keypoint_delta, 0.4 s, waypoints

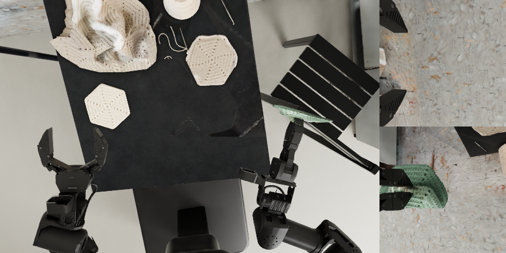R 346 930 -173, 26 9 96, 2 -100 8, 10. L -269 796 -144, 1 1 100, 100 3 -1, 108. Camera 1194, 3 98 -19, 100 -3 0

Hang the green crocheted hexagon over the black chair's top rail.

R615516480574491467575511465 L500500500500500500500500500
